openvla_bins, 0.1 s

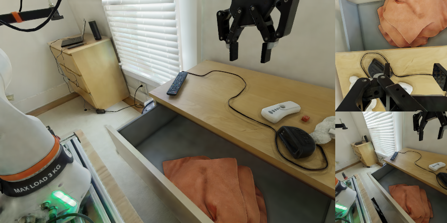R 170 -112 342, 16 87 46, -57 -29 76, 62. Camera 422, -12 -77 -62

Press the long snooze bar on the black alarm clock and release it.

145 137 133 134 140 136 64
